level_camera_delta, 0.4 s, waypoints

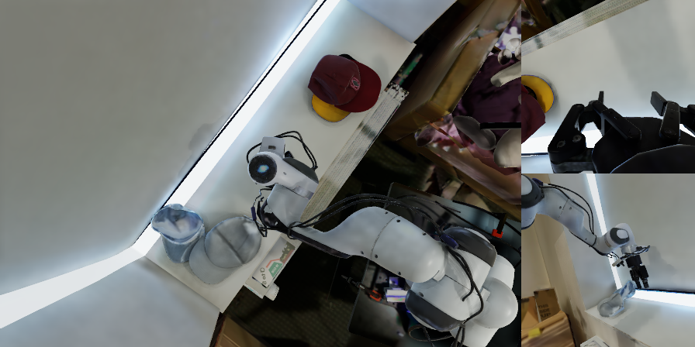R 43 1189 111, 14 98 11, -80 18 -57, 76. Camera 1347, 0 100 8, 100 0 0

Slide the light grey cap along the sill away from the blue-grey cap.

R473507440498500503495
